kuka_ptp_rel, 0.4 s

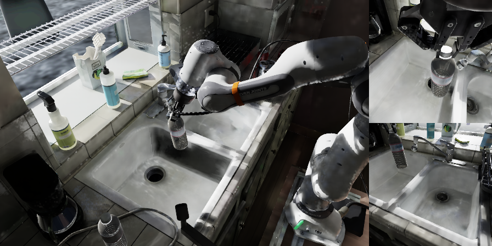R joints 9 -15 0 -128 -5 135 -9, 560 80 220, 36 1 -93, 33 -94 12, 29. Camera 109 718 907, 39 -62 -68, -85 -53 -2

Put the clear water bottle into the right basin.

PTP_REL {A1 -3.90, A2 -3.46, A3 -0.97, A4 -4.23, A5 -5.48, A6 1.75, A7 1.09}
GRIP(9.0)
